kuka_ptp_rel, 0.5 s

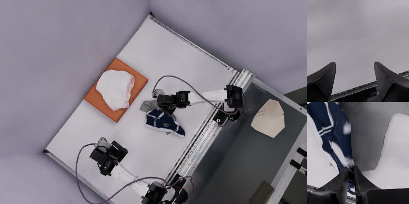R joints 33 101 76 -41 -6 38, 302 -55 93, 28 31 -91, -1 -95 -32, 9. L joints 4 112 102 -72 17 8, 373 289 131, 15 -27 -95, -10 -96 26, 59. Camera 263 128 1394, 10 -15 -98, -82 -57 0

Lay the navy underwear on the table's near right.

R: PTP_REL {A1 -11.12, A2 -7.72, A3 -11.14, A4 3.67, A5 -4.82, A6 -5.06}
R: GRIP(0.0)
L: PTP_REL {A1 -11.77, A2 -0.48, A3 -3.29, A4 3.12, A5 -4.36, A6 -8.00}
L: GRIP(58.3)
